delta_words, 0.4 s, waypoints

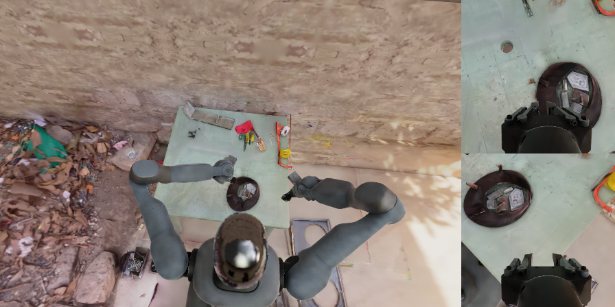R 325 1303 493, -15 97 20, 80 0 60, 39. L 20 1307 582, 12 97 23, 89 0 -45, 16. Camera 1430, 2 86 51, 100 -2 0

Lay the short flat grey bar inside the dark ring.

R right 0 tipaway 0 close 1 L left 47 up 3 near 10 tipaway 0 close 1
